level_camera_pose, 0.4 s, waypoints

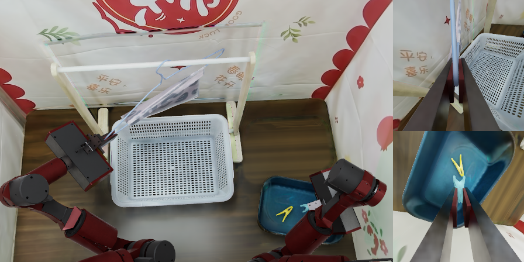R 329 1124 220, -15 98 11, -32 -15 94, 7. L -223 995 372, 55 53 64, 64 22 -73, 4. Camera 1251, 0 93 36, 100 0 0
R582781305485598511468485594007 L444749343555553564564522427004

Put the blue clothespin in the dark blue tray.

R584796302485599508469487594000 L444749343555553564564523427000
